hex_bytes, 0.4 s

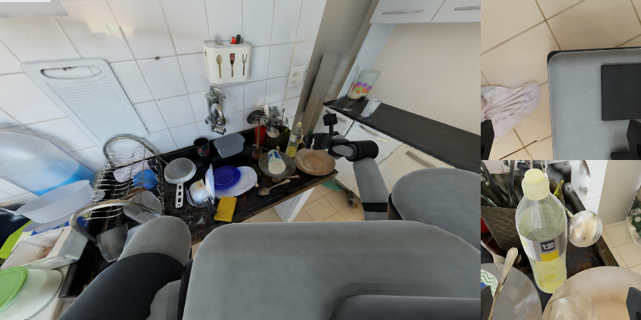R 335 398 522, -10 45 89, 99 3 10, 89. L -148 895 121, 2 95 32, 100 0 -5, 89. Base. Camera 609, -3 72 70, 100 4 0

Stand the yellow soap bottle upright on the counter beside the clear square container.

7947D48B48A08F5798028800800800800800800023800800800
